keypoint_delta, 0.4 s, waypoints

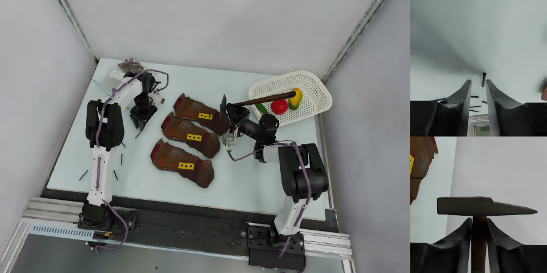R 111 791 535, -81 8 58, -6 -100 6, 20. L -267 930 530, -7 99 -12, 85 -1 -53, 20. Camera 955, 2 89 46, 100 -2 0

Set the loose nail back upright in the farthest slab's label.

R500500500499480501501520499 L503495496496499492488498497
